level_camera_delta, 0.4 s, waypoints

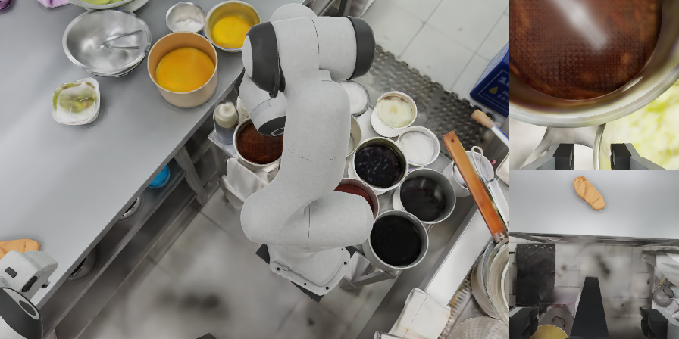R -441 949 20, 1 100 1, 59 -1 81, 78. L 121 1282 509, 1 100 -1, -17 1 99, 26. Camera 1306, 0 96 29, 100 0 0

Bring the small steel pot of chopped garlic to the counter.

L499515505501501501501
